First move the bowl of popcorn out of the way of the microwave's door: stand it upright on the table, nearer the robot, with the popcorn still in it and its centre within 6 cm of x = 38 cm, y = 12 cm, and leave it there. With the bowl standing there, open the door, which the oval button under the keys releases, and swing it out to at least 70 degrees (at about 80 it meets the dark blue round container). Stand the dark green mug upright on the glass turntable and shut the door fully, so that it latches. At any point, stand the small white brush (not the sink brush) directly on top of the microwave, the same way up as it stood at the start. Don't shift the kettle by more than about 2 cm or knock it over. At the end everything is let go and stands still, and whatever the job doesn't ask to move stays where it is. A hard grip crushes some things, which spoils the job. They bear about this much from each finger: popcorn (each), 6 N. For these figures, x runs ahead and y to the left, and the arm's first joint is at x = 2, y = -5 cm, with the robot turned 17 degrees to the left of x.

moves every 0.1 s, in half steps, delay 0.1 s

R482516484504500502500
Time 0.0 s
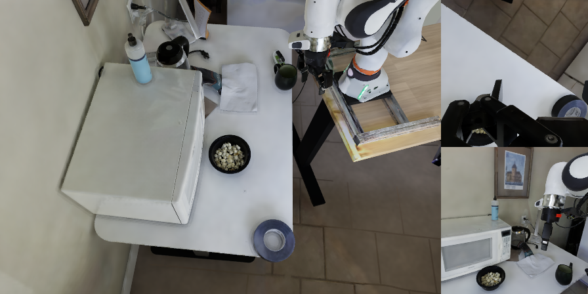C564 R585728415514596475548471417089e679628482

R463532470508502504500
R433556446515502509489
R411574425520502509489
R393586409526502510484
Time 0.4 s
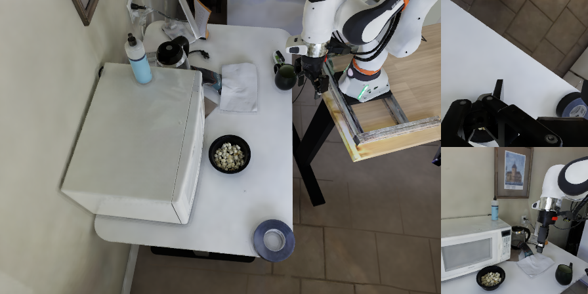C564 R579733411509597478548477416077e671626476

R381594401529504510493
R375600396529504510486
R372602395528504509492
R369602395528504509487
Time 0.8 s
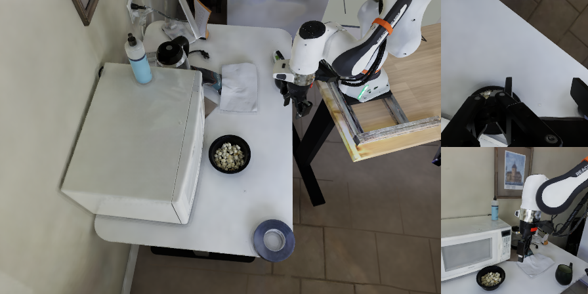C564 R565747398502600493548493413062e649623463

R367602396526506510493
R365600396524506511487
R366600395524506511493
R371604394524506511487
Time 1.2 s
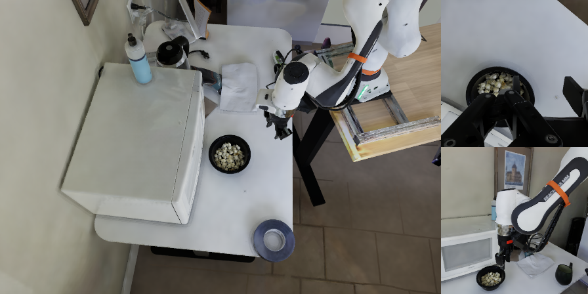C564 R548761386496600506547507412047e625630448

R375610396526508513492
R385616408523506510492
R392620417519506508500
R410608436514504504500
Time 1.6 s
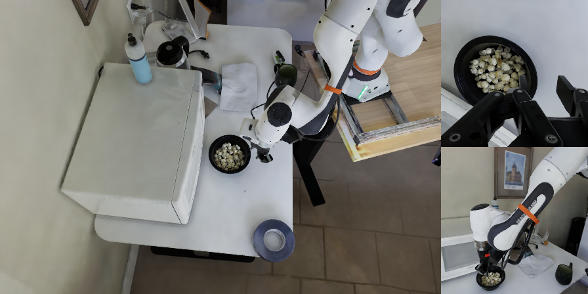C564 R534777372492599515545517412038e608644435

R423594452511504504500
R441568468508504504500
R456546477505502503500
R469520487505502503500
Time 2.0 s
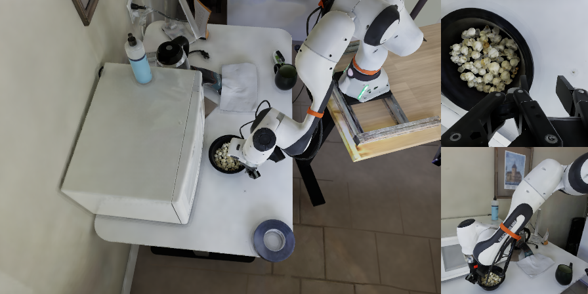C564 R526791366492598517544519412038e599656427

R478504492505502503500
R485494497505502503500
R489492499505500503500
R491492502507500502500
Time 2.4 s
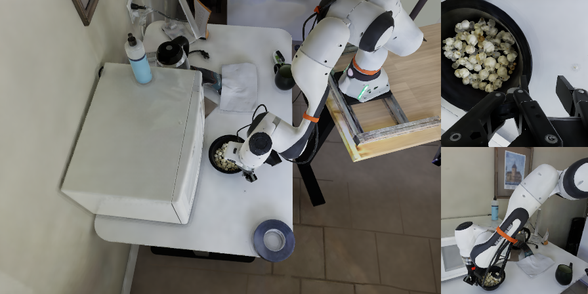C564 R524792365491598516544518412038e598659425

R493494503507500502500
R494496502505502503500
R496498501
hold
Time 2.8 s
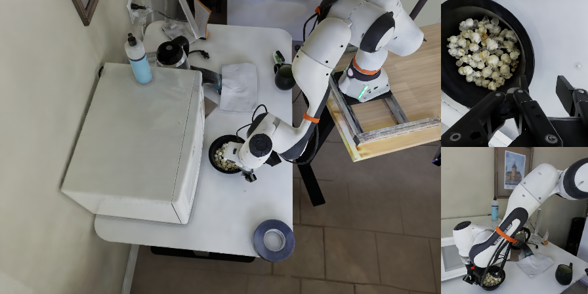C564 R523791365490598519543521412038e598659425

hold
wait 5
R499520506
R500540513
R498556517
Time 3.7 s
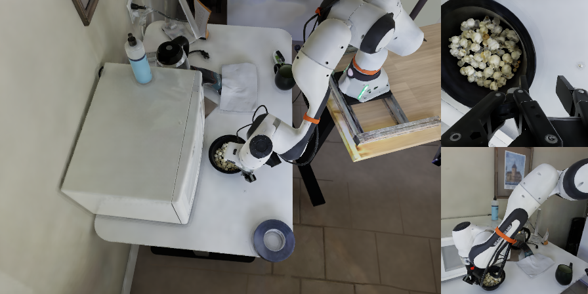C564 R523792366490597520543522413038e598660424

R497562515
R496558511
R495546507
R494536502
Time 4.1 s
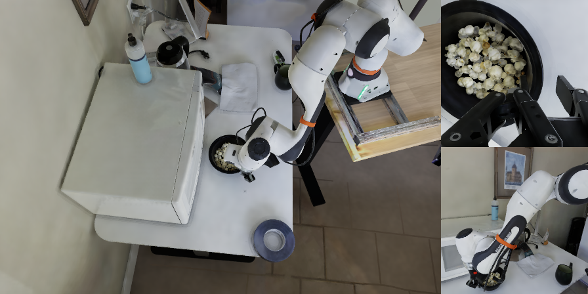C564 R524801369491597521543523413038e596664423

R494528499
R493522498
R492522496
R492522496
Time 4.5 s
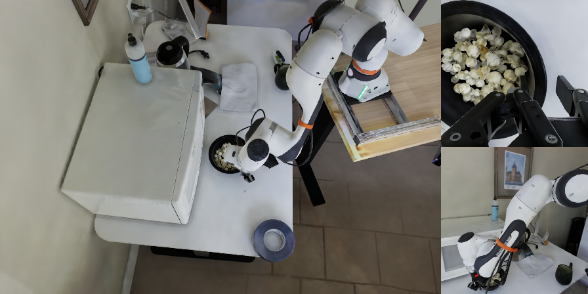C564 R524804370491597521543523413038e595666422

R492522496
R493520495
R492514493
R494508492
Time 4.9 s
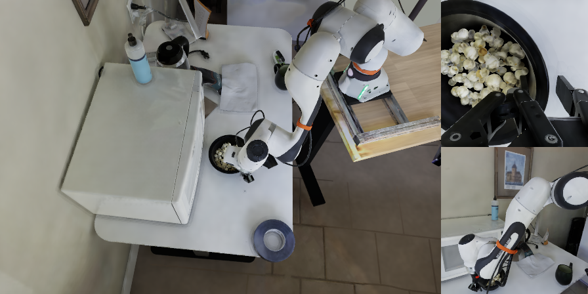C564 R523807371491597521543523413038e595667422

R494504492
R494504492
R495504494
R496504495
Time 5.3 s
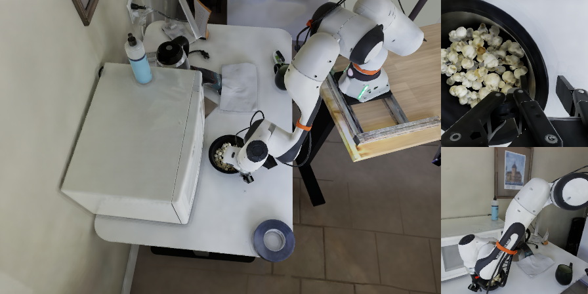C564 R523807370490597520543522413038e594668422

hold
hold
hold
hold
